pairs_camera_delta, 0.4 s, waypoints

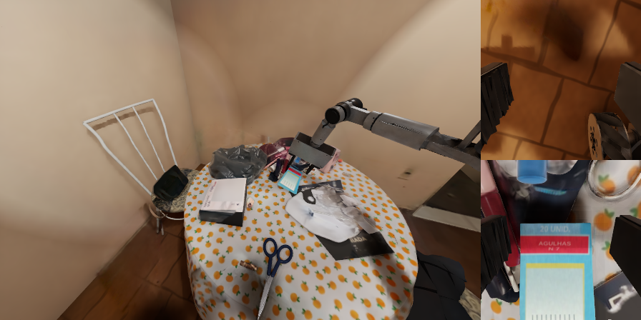R 260 26 717, -2 52 85, 84 48 -27, 71. L -446 702 580, 0 65 76, 100 3 -2, 72. Base. Camera 511, 0 -80 -60

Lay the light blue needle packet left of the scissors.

R: position x=-8 y=+6 z=+14 rotation rx=+3.2 ry=+0.8 rz=-0.8 grip=+1 | L: position x=+0 y=+0 z=+0 | base forward=+0 left=+0 turn_left=+0.0
